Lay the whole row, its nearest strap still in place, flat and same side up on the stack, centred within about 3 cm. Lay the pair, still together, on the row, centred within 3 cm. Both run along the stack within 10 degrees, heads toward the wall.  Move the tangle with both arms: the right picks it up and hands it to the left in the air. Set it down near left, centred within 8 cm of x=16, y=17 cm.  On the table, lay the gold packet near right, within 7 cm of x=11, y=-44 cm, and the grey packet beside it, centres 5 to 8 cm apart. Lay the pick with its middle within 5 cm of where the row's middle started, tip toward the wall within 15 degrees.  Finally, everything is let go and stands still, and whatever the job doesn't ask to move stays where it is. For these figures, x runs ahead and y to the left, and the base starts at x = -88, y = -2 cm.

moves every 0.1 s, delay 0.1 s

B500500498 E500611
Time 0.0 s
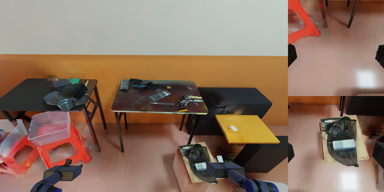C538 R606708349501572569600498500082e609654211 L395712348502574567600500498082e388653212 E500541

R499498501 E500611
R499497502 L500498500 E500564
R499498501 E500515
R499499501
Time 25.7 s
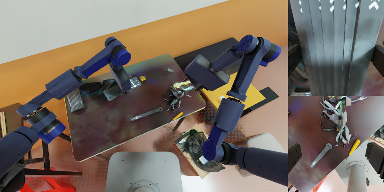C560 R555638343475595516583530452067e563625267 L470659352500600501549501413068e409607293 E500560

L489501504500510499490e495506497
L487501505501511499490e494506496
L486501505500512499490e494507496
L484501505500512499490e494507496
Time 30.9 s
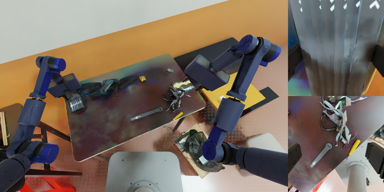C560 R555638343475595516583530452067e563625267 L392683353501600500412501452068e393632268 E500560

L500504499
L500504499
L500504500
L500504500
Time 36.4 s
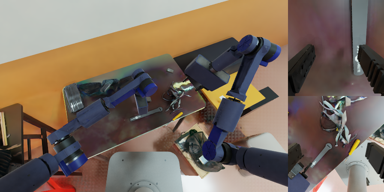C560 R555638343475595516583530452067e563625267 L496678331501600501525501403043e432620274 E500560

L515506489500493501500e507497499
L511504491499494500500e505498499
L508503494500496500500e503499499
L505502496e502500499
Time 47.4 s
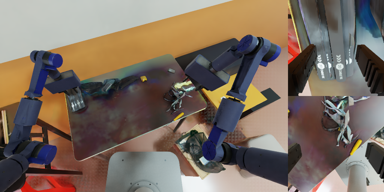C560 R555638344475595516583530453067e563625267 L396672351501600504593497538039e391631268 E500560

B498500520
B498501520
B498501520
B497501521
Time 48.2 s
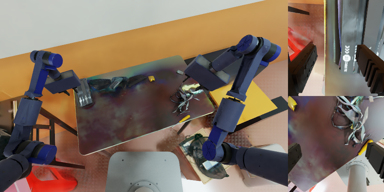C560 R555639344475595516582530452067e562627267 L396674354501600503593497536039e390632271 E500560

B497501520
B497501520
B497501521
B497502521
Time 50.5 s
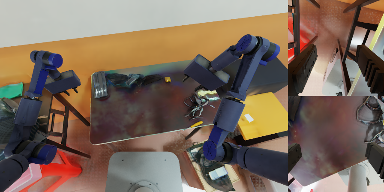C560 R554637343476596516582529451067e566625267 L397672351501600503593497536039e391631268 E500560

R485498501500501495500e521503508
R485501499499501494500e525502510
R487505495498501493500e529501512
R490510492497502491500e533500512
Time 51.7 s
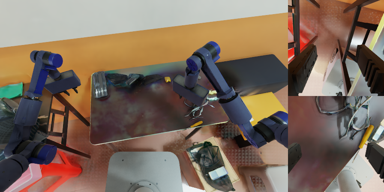C560 R557656329523597503571486431067e604622279 L397672351501600503593497536039e391631268 E500560

R529517488499507489500e523492504
R522512491499505492500e516494503
R513507495499503496500e510497502
R505503498e504499501
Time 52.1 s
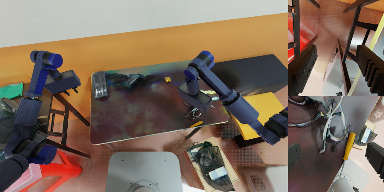C560 R568663324536593499561475425067e612619281 L397672351501600503593497536039e391631268 E500560

hold
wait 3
R502506499
R505512500
R506513500
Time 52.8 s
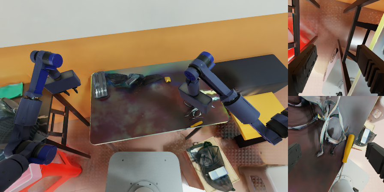C560 R569664324536593499561475425067e614619281 L397672351501600503593497536039e391631268 E500560

R505513500
R503509500e509495503
R503509499e510494504
R506511500
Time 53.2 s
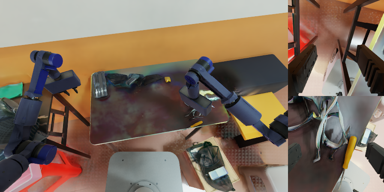C560 R571669324537593498561475425067e617619280 L397672351501600503593497536039e391631268 E500560

R506513500
R505513500
R503508499
R504508499
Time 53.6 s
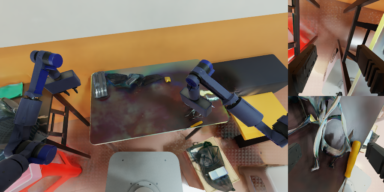C560 R573674324536593498561475425067e619619280 L397672351501600503593497536039e391631268 E500560

R505512500e508497501
R505513499e508496501
R506513500
R504508500
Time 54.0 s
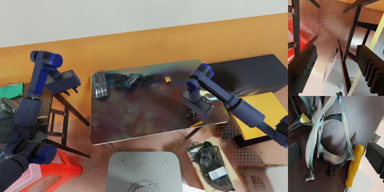C560 R575679324536593499561475425067e621618279 L397672351501600503593497536039e391631268 E500560

R502505499
R502506500
R502504500500499500463
R501501499500499500463
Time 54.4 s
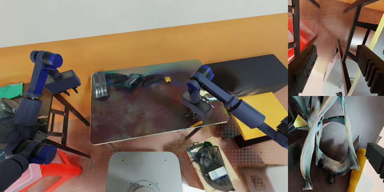C560 R576681324536593498561475425060e622619278 L397672351501600503593497536039e391631268 E500560

R500501500500500500476
R500501500500500500485
R500500500500500500486
R500500500500500500486
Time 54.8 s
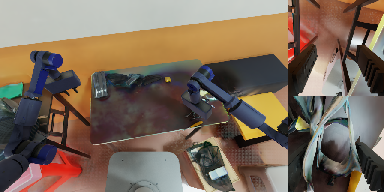C560 R576681324537593499561475425044e623619278 L397672351501600503593497536039e391631268 E500560

R500497499
R500493500
R500485500
R500479500
R489471506500492500490e497483518
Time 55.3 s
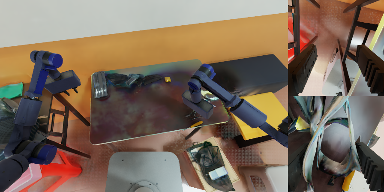C560 R576677323537593498561474425044e623617280 L397672351501600503593497536039e391631268 E500560

R478465511500484500490e492477525
R486479508500490500490
R497495502
hold
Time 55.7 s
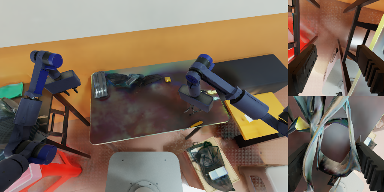C560 R570666327536593504571475434044e621611286 L397672351501600503593497537039e391631268 E500560

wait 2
R499501500e499500500
R498501501500498500490e499500500
R496501503499494501490e499500500
R493502504498491502490e499500501
R491502504497489503490e499500501
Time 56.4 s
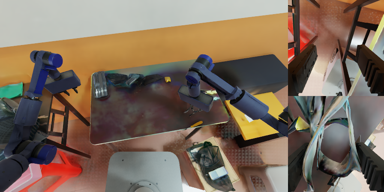C560 R570667327535593505575475439044e621611286 L397672351501600503593497536039e391631268 E500560

R490502506497487503490e499500501
R488503507497485503490e499500501
R486502507497482504490e499499501
R485502508497480504490e500499501
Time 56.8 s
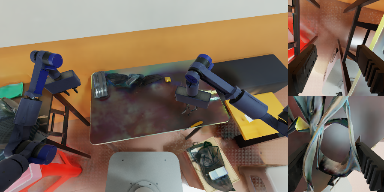C560 R565668330529595508588476459044e621611286 L397672351501600503593497536039e391631268 E500560

R484502508498480504490e499499501
R483502509498478504490e499499501
R482501509498476504490e499499501
R481500509499476504490e499499501
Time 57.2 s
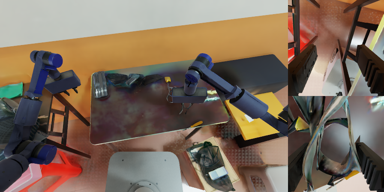C560 R558669334520597513598481493044e621611287 L397672351501600503593497536039e391631268 E500560

R480500510499475504490e498499502
R479500510500475503490e497499502
R479499509501475503490e497499502
R479498509501474503490e498499501
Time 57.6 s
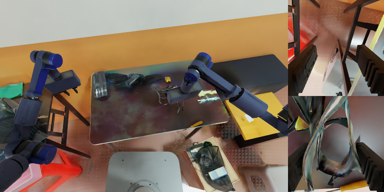C560 R549668338508598518594486532044e620610287 L397672351501600503593497536039e391631268 E500560

R479497509502475503490e498499502
R479496509503476502490e498499502
R480496509503476502490e498499502
R481496508503477502490e499499501
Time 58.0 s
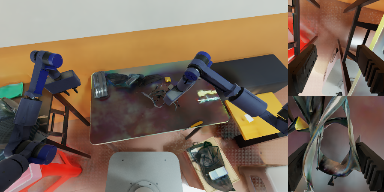C560 R540667342497597522574488566044e619610288 L397672351501600503593497536039e391631268 E500560

R482496507504478501490e499499501
R482495507505479501490e499499501
R483495507505481502490e499500501
R485495506505483501490e499500501
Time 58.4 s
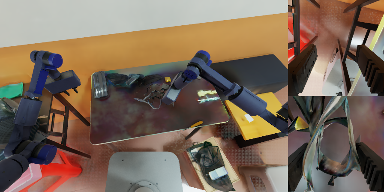C560 R532665345486596526548484586044e619609288 L397672351501600503593497536039e391631268 E500560

R487495505504485500490e499499501
R489496504504487500490e499499501
R490497503504489501490e500500500
R492497503503491501490e500500500
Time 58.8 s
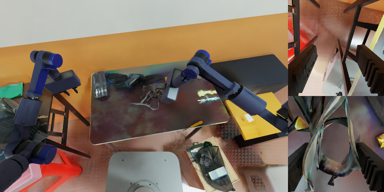C560 R526662347479593529526477594044e619609289 L397672351501600503593497536039e391631268 E500560

R495498502502494500490e499500501
R497499501501497500490e499500501
Re499500500
hold
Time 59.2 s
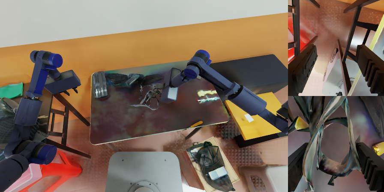C560 R524662348477593529520475595044e619609289 L397672351501600503593497536039e391631268 E500560

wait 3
L503500501500502500500e501499501
L512498503501508499500e502499502
L524494505502515498500e503498503
L536491506504521498500e504498504
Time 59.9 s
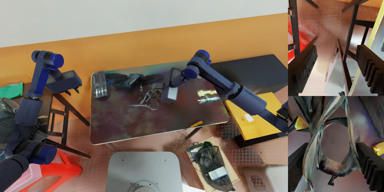C560 R524662348477593529520475595044e619609289 L400672352503600504596496528039e392630268 E500560

L545490506505527497500e506498504
L553489504505532496500e508497505
L561486501506535496500e508496506
L566486496507538496500e508496505
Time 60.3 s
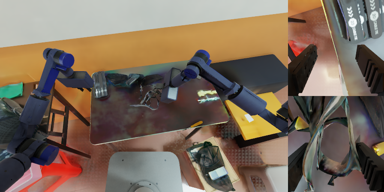C560 R524662348477593529520475595044e619609289 L421667354511599508598491483039e394629270 E500560

L568486491508540496500e509496505
L569486485508540496500e510496505
L567487480507540496500e510496506
L564489476507539496500e510495506
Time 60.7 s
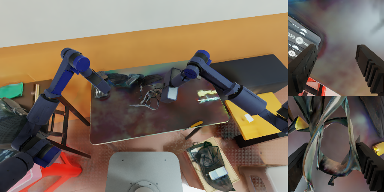C560 R524662348477593529520475595044e619609289 L451661349523597509569491428039e398627273 E500560

L559490473507536496500e509496505
L551491471506533497500e509496504
L543493472505528497500e508497504
L535495476504523497500e506497503
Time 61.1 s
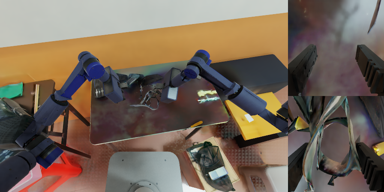C560 R524662348477593529520475595044e619609289 L475657337532595504521497402039e402626275 E500560

L524496481503517498500e505498502
L513498489501509499500e503499501
L505500496e501500501
hold
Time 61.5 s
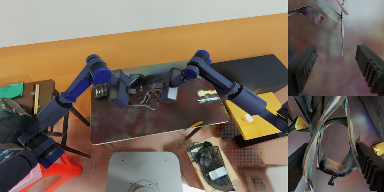C560 R524662348477593529520475595044e619609289 L484655331535594500500500400039e404625275 E500560

hold
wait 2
L502505499500499500500
L504509498
L504510498501498500500
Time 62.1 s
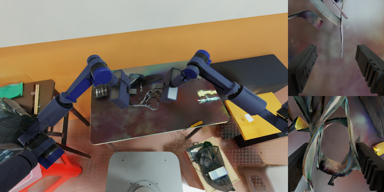C560 R524662348477593529520475595044e619609289 L485656330535594500500501400039e404625275 E500560

L504510498
L504509498
L503508498500499500500
L502506499
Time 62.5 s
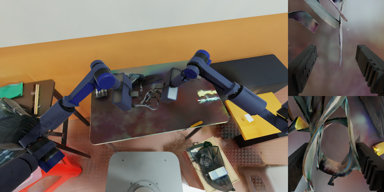C560 R524662348477593529520475595044e619609289 L487659330535593502502502400039e404627273 E500560

L501505499
L501506500
L502506500
L502505500
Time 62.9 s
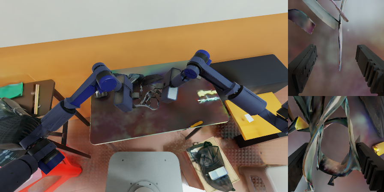C560 R524662348477593529520475595044e619609289 L488662330535593502502502400039e405627272 E500560

L501505500
L501504500
L501504500
L501504500
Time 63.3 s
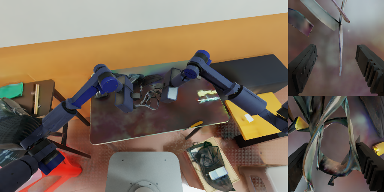C560 R524662348477593529520475595044e619609289 L489664330536593502502502400039e405628272 E500560

L501503500
L501503500
L501503500500499500486
L501503500500500500486
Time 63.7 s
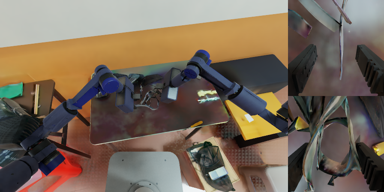C560 R524662348477593529520475595044e619609289 L489665330536593502503502400036e405628271 E500560

L500503500500500500494
L501503499
L501504499
L501504500
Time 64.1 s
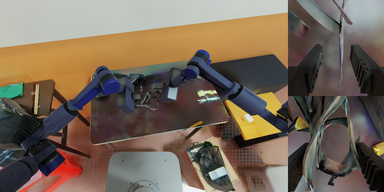C560 R524662348477593529520475595044e619609289 L490666330536593503503502400027e405628271 E500560

L501503500
L501503500
L500502500500500500473
L500500500500500500473
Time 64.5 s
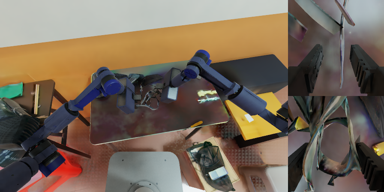C560 R524662348477593529520475595044e619609289 L490667330536593503503502400020e406628271 E500560

L500500500500500500487
L499501500500500500495
hold
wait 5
R500501500500500500522
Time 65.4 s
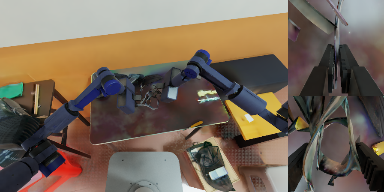C560 R524662348477593530521475595044e619609289 L490667329536593502503501400005e406628271 E500560

R500501500500500500522
R500500500500500500513
hold
hold
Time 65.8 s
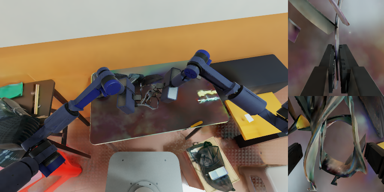C560 R524662348477593529520475595065e619609289 L490667330536593502503502400004e406628271 E500560

hold
R501497499
R502493497
R503486495
R505481494
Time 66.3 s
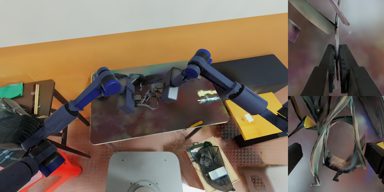C560 R524659347477593529520475595065e619608289 L490667330536593502503502400004e406628271 E500560

R508469491
R511459488
R509463490500500500477
R507471492500500500477
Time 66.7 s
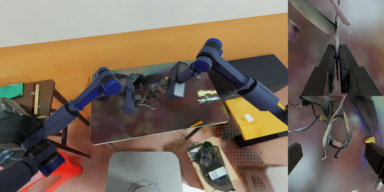C560 R528645342476593529520475595059e623604291 L490667330536593502503502400004e406628271 E500560

R504486496500500500488
R501497499
hold
hold
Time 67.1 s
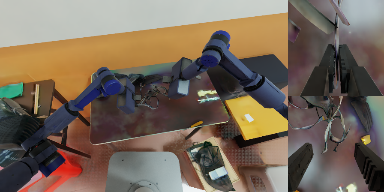C560 R529639341476593529520475595042e624602293 L490667330536593502503502400004e404629269 E500560

hold
L490505495499500499497e493506492
L461518483498501498497e476520469
L425532467497501497497e456531441
L399538453e444531420
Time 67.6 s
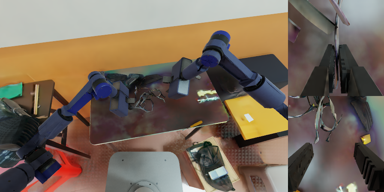C560 R529639341476593529520475595042e624602293 L478672325538592501501500400004e398633261 E500560

L390534445499499502497e443521413
L402523448500499505497e452509423
L436512465500499504497e469501451
L475506484e488499480
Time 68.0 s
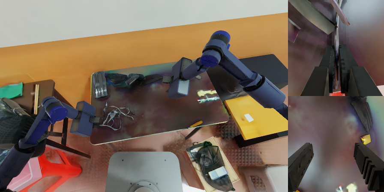C560 R529639341476593529519475595042e624602293 L436683305535594500502500400004e378641230 E500560

L496502496
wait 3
L500501500
L500503500
L500504500
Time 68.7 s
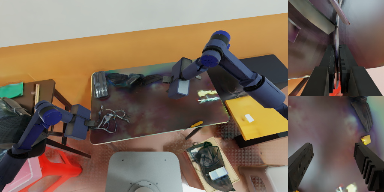C560 R529639341476593529520475595042e624602293 L433684303534594501502500400004e375641226 E500560

L500503500
L500503500
L500503500
L500503500
